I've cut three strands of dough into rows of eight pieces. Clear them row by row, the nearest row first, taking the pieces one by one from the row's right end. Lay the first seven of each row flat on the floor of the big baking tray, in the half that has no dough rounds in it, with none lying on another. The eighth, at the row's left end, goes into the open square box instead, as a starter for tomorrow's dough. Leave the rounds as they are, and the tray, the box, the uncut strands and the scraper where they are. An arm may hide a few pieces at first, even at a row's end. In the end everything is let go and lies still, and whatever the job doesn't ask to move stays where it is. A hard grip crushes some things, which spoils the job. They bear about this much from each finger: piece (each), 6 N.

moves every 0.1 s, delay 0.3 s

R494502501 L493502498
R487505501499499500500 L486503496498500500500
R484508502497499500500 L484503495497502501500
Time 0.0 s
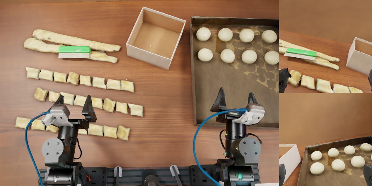C573 R576676304513498599598517487095 L447677300508506600597477494094

R488510502495502500500 L491499494497506502500
R488513502492501500500 L497496494496508502500
R487512502490500501500 L500493495495509503500
R483509501488497501500 L500485495495509504500
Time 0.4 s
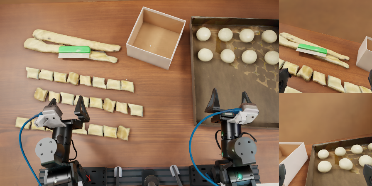C573 R570676304508499600598516493095 L439681299500511599597475503094

R479505501486495501500 L497483495494508505500
R476498501486492502500 L495483495492507506500
R474498501485490502500 L492483495491507507500
R472499501484488502500 L489483494489506509500
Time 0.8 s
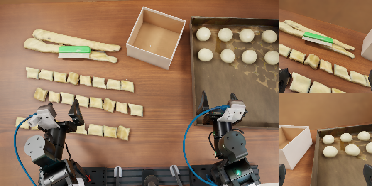C573 R563684304502514599599514496095 L435685297502524597596473505094

R469499500484486502500 L485484493487505510500
R467498500484484502500 L483485493485505510500
R466498499484483501500 L479485494484504511500
R465498499484482500500 L477487494484503511500
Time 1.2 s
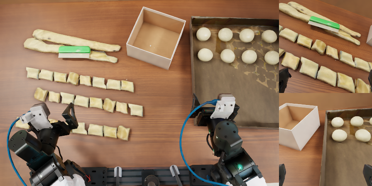C573 R556688304494535593599511502095 L431686294504543590595472510094

R464499498484481500500 L474489492483500511500
R465499498484481498500 L472491490481498510500
R465499497485480497500 L471492489480497510500
R465498497486480496500 L469493488480496509500
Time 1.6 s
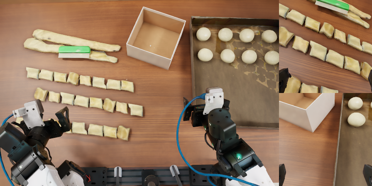C573 R548691303482555582598511514095 L427687291506564577596475514094

R466498497486480496500 L469495486480495508500
R466499497486479495500 L468495483480493507500
R466499496487479494500 L467496480479492506500
R466500495488479494500 L466497477480490506500
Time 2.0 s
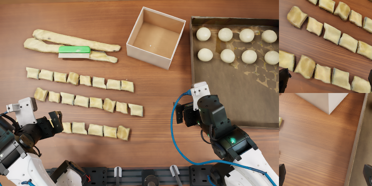C573 R540695301473572564595510529095 L421688287503581558596481522094

R466499496489479494500 L465497474480490506500
R466501496489479493500 L466498470483489505500
R466502495489478492500 L466499468485490505500
R466503494490478491473 L469499466490492506500
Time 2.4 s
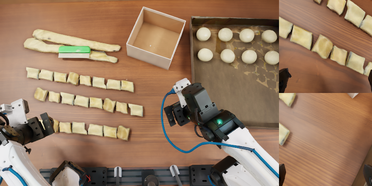C573 R532699299471586543589508544095 L414691280500594535593486535094

R465503493491478491473 L471498466493494506500
R464504492492478491487 L475498467496498506500
R464506492492478491500 L480500469498501505500
R463508490493478490500 L485501473499504503500
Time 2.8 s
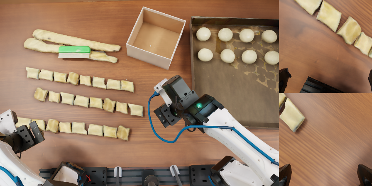C573 R523702296475594523579506561075 L405694270496598520587494550094

R462509489494478490500 L489502477500505502500
R461510487495479490500 L494502488500506501500
R462511487497480490500 L498500497501506501500
R463512487498481492500 L499500502502505501500
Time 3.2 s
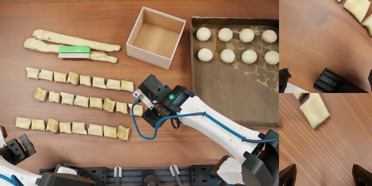C573 R512705292484599507564505576069 L399694259492598516584498555094

R464512486500482493500 L499500502502503501500
R465512486501486495500 L500500503
R468511486501489496500 L500499503
R476509490501493498500 L499499503
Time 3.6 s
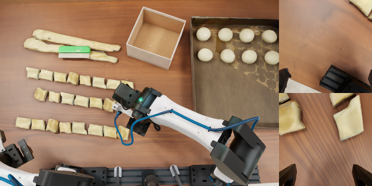C573 R501710287494600499547504588069 L398694256492598516586499551094

R480507492501496499500 L499499502
R482506493
R482505494
R484505495
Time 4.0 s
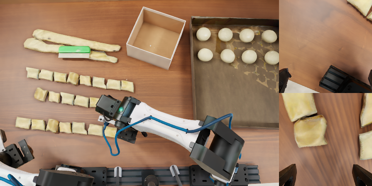C573 R492713282499600498536503593069 L398695257492598517587498550094

R487503498
R487503498
R487503498
R486504497
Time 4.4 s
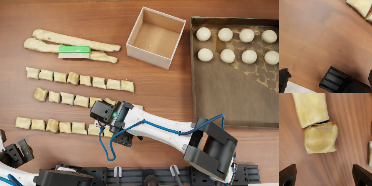C573 R489715279500600497535503594069 L398695257492598518587498550094

R486504497
R486504498
R488503500
R490502502
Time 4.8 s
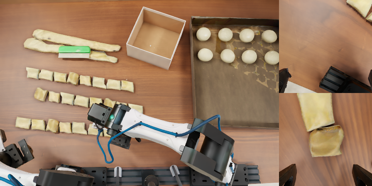C573 R487716277500600497535502594069 L398694257492598518587498550094

R491501502
R491501502
R491501502
R491501502
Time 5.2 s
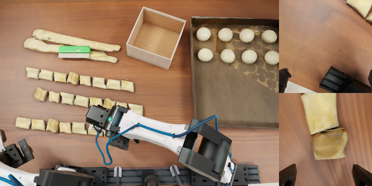C573 R486716277500600497535502593069 L398694257492598518587498550094

R493501502
R496501501
R498500501
hold
hold
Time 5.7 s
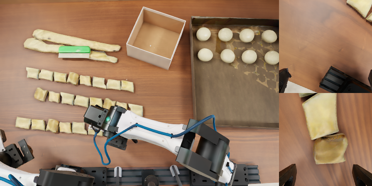C573 R484717277499600498536502593069 L398694257492598518587498550094

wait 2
R504511501499500498500
R508522502499501497500
R509526502499502497500
R513526500498502496500
R515523499498501495500
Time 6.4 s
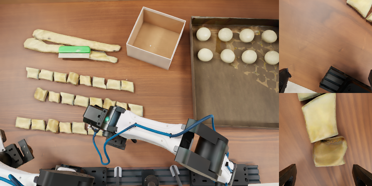C573 R483718278498600499536502593069 L398694257492598518587498550094

R514521498498501496500
R514518498498501496495
R514515497498501496495
R510508499499501498495
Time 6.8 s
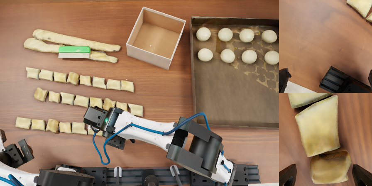C573 R482724278498600499536501593069 L398694257492598518587498550094

R506502500500501499495
R507501500499501499495
R507501500499501499495
R507501500499501499495
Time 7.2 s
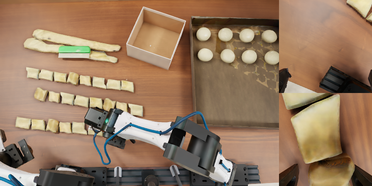C573 R482726278498600499536501593062 L398694257492598518587498550094

R507501500499500499495
R507501500499501499495
R507501500499500499495
R507501500499500499495
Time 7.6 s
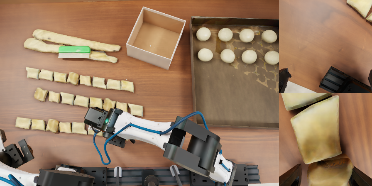C573 R482726278498600499536501593055 L398694257492598518587498550094

R507501499499500499495
R505500500500500499495
R502498500500500500495
R502498500
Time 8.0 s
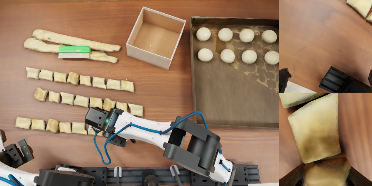C573 R483726278499600499536501593048 L398694257492598518587498550094

R501498500
R501498500
hold
R501491501
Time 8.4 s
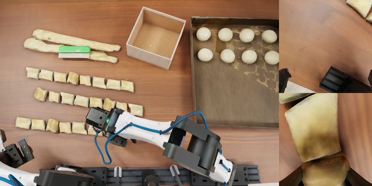C573 R484727278499600499536501593044 L398694257492598518587498550094

R501485501501500502500
R499474501502500504500
R497466501503500506500
R497474501502500505500
R497486501501500503500
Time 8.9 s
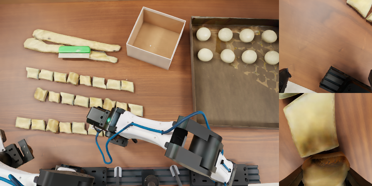C573 R484725278499600499537501593044 L398694257492598518587498550094

R498496500
hold
R498499500
R498499500
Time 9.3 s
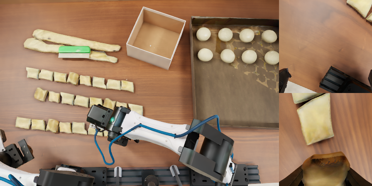C573 R484718279494600501537501593044 L398694257492598518587498550094

R498499500
R497499500
R497498501
R497498501
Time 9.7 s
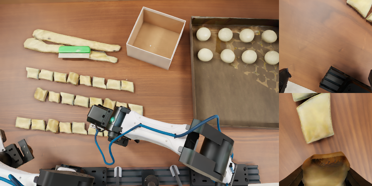C573 R484718278495600501537501593044 L398694257492598518587498550094

R496499501
R496499501
R497499501
hold
hold
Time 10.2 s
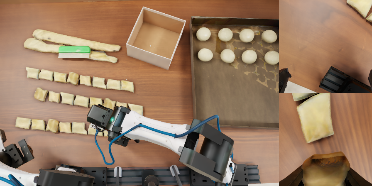C573 R484717278495600501537501593044 L398694257492598518587498550094

hold
hold
R505501500
R510500501
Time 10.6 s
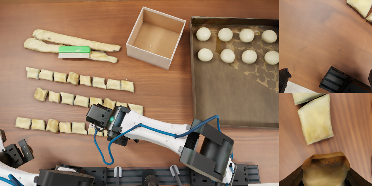C573 R484717279494600501537501593044 L398694257492598518587498550094

R520498501
R529496501500501499500
R538492502500503500500
R540489503501504501500
R544489503501506501500
R545491503501507501500
R546492503500508501500
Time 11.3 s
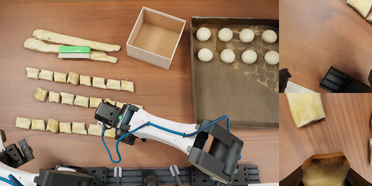C573 R492716279496600501539501592044 L398694257492598518587498550094

R546493503500508500500
R546493502500509500500
R547494500500509499500
R548494499499510499500
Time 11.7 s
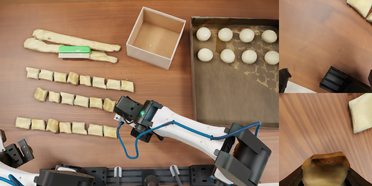C573 R506712281495600502548501588044 L398694257492598518587498550094

R548495498499510499500
R548495498499510499500
R547496498499510499500
R547497498498511499500
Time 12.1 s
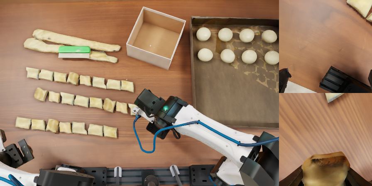C573 R519709283495600503558501581044 L398694257492598518587498550094

R547498497498511499500
R546499496498511499500
R545501496498511499500
R545503495498511499500
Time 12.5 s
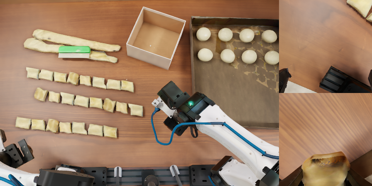C573 R534705285495600504570500572044 L398694257492598518587498550094

R545505495497511499500
R544505494497510500500
R543505494497510500500
R542505493497509500500
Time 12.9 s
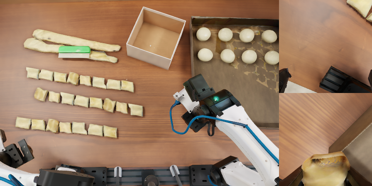C573 R550704287497600505581500559044 L398694257492598518587498550094

R541506493497509500500
R540506493497509501500
R540506493497509501500
R539506495497509501500
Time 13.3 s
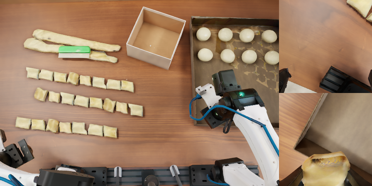C573 R565703288499600505590499544044 L398694257492598518587498550094

R538505497497509501500
R538503500498508501500
R539500504500508501500
R540500505501508501500
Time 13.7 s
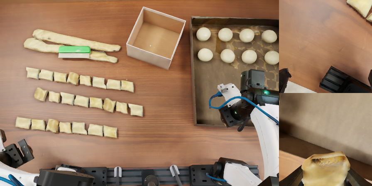C573 R580704287499600502596500529044 L398694257492598518587498550094

R541500506501508501500
R541500507501508500500
R541500507501508500500
R541500507501507500500
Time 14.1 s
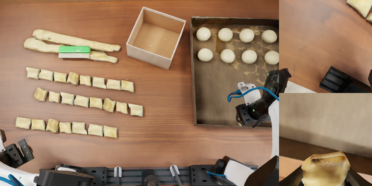C573 R594704286499600500599501516044 L398694257492598518587498550094

R542500506501507500500
R542501506501507500500
R542501506501506500500
R542504506501505500500
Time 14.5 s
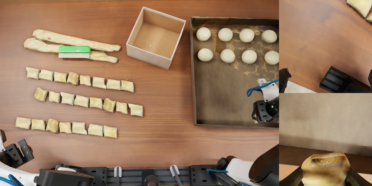C573 R608704288498600500600502504044 L398694257492598518587498550094

R541508505501505500500
R535517504
R528522503
R519520502
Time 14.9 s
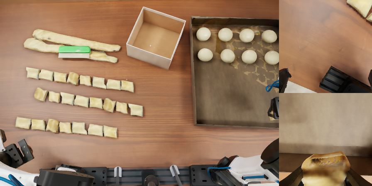C573 R622704289499600500600501495044 L398694257492598518587498550094

R514518501
R512515502
R511514502
R509513501
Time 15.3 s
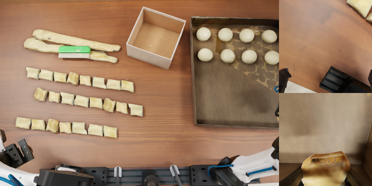C573 R631710290498600500600502492044 L398694257492598518587498550094

R507510501
R505509501
R505509501
R505510500
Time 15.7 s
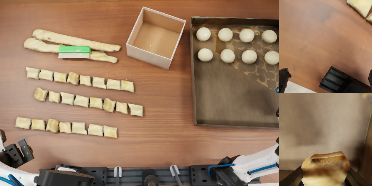C573 R634714290498600500600502493044 L398694257492598518587498550094

R504511500
R503510500
R502508499
R501506499
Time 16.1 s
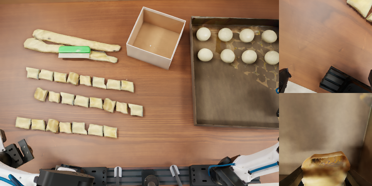C573 R635716291499600500600501493044 L398694257492598518587498550094

R500505499
R500505499
R500505499
R500505499
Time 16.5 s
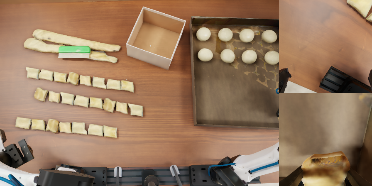C573 R636717291499600500600501493044 L398694257492598518587498550094

R499505498
R498504499
R497503499
R497502499
R497502499
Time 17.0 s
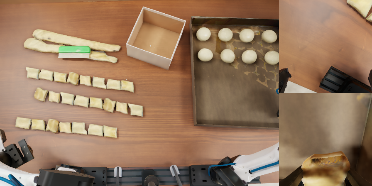C573 R637718291499600501600501493044 L398694257492598518587498550094

R497502499
R497502499
R497502499
R498501499
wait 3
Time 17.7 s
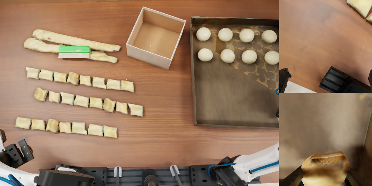C573 R636719291498600501600502493044 L398694257492598518587498550094

R505499501
R511499502
R508506500
R506508500500500500500
R502509499499500500500
R499511498
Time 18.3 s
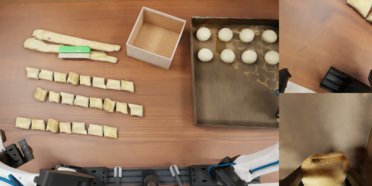C573 R636720290497600500600503493044 L398694257492598518587498550094

R499512498
R500509498
R500507499
R500506499
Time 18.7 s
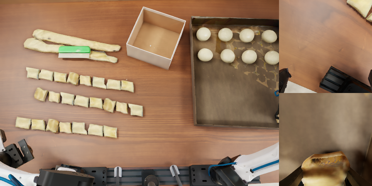C573 R637723290497600500600503493044 L398694257492598518587498550094

R502501501500500499500
R505498503501500498500
R505498503
R504499503
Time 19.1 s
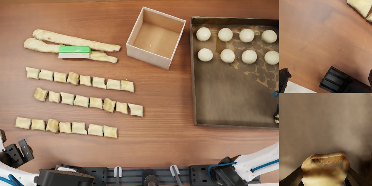C573 R637725290497600499600503493044 L398694257492598518587498550094

R504499503
R503499502
R502499501
R502499501
R502499501
R502499501
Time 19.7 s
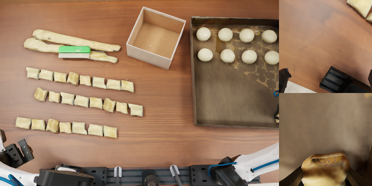C573 R638725291498600500600502493044 L398694257492598518587498550094

R502499501
R502499501
R501499501
R502499501
R501499501
R502499501
R502498501500500499509
R502498501500500499509
R502492501501500498505
R503487501502500497500
R503478502503500496500
R503469502504500494500
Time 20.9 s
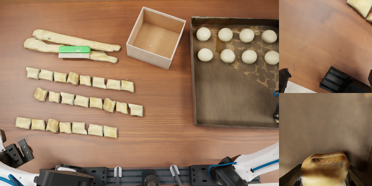C573 R638725291498600500600502493052 L398694257492598518587498550094

R504460503506500492500
R504457502506500491500
R499463501504500494500
R495470500503500496500
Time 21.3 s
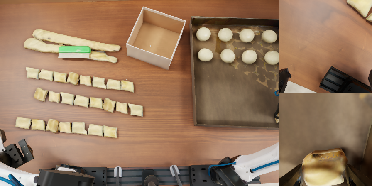C573 R638722291500600502600500493052 L398694257492598518587498550094

R488477499502499497500
R481479498502499498500
R468483497501498499500
R458489494500497500500
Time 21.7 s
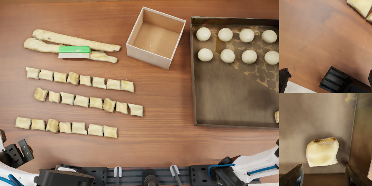C573 R638713291505600506600496493052 L398694257492598518587498550094

R452492492499495501500
R452492491499494501500
R453492490499494501500
R453494490498493501500
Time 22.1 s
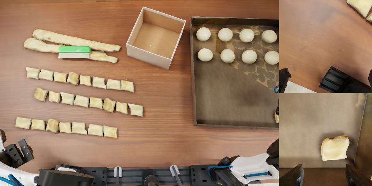C573 R630708292507599508600494497052 L398694257492598518587498550094

R453495490498493501500
R453497490498492501500
R453498489499492500500
R454500488499492500500
